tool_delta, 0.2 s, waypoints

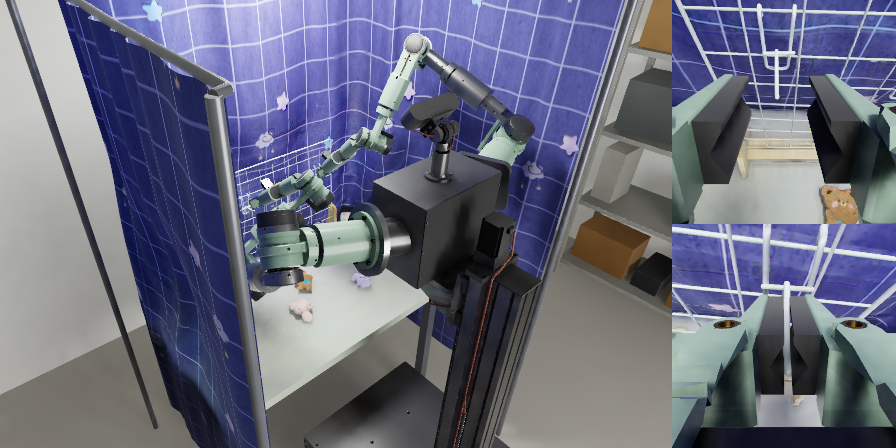R -49 881 1609, -39 72 58, 74 -13 66, 3. L -247 856 1378, -49 61 62, 77 -2 63, 29. Camera 1265, 0 56 83, 100 0 0

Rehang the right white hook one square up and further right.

R504500509500501499497 L501497501501499500501
